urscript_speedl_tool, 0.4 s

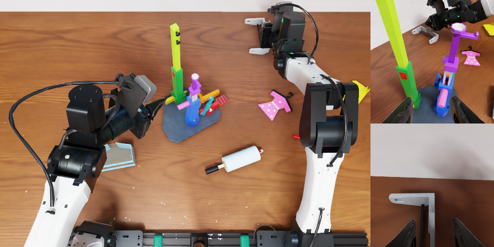R 271 833 627, -6 50 86, 100 2 6, 30. L -65 632 285, 66 39 65, 70 -1 -71, 32. Camera 909, 0 94 33, 100 0 0

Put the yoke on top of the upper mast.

speedl(in_tool([-0.001, 0.000, 0.005, 0.00, 0.00, 0.00]), a=5) # right
rq_move(172) # right
speedl(in_tool([0.000, 0.000, 0.000, 0.00, 0.00, 0.00]), a=5) # left
rq_move(165) # left
